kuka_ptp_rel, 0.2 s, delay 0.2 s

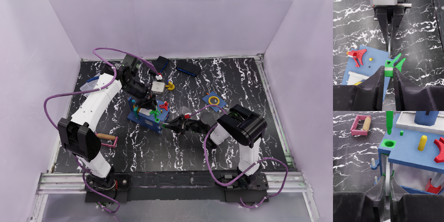R joints 39 112 27 85 -39 0, 247 36 93, 21 98 -1, 98 -21 0, 5. L joints -22 95 96 -78 48 72, 259 84 242, -15 -75 -64, -98 19 1, 11. Camera -178 29 962, 50 1 -87, -1 -100 -1

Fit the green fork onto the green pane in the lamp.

R: PTP_REL {A1 0.17, A2 -0.20, A3 -0.32, A4 0.50, A5 0.08, A6 -0.07}
R: GRIP(0.0)
L: PTP_REL {A1 0.00, A2 -0.12, A3 -0.60, A4 0.62, A5 0.17, A6 -0.12}
L: GRIP(0.0)
